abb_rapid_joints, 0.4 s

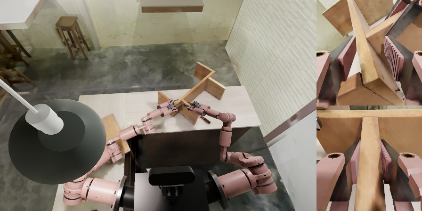R joints -71 89 117 -106 44 82 -40, 587 -199 164, 66 56 -50, 65 -76 0, 19. L joints -135 -106 141 -69 1 38 -3, 578 -127 201, 57 -72 -39, -80 -39 -46, 35. Camera -119 45 1260, 54 -2 -84, -5 -100 -1
T_ROB_R: MoveAbsJ [-70.5,89.3,117.0,-106.3,44.3,81.8,-39.8], vmax, fine, tool0;
T_ROB_R: g_MoveTo 19.3;
T_ROB_L: MoveAbsJ [-134.9,-106.2,141.2,-68.9,1.1,37.9,-3.4], vmax, fine, tool0;
T_ROB_L: g_MoveTo 34.7;

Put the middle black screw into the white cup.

T_ROB_R: g_MoveTo 13.4;
T_ROB_L: MoveAbsJ [-132.1,-102.4,144.8,-75.6,1.7,37.4,6.8], vmax, fine, tool0;
T_ROB_L: g_MoveTo 35.7;
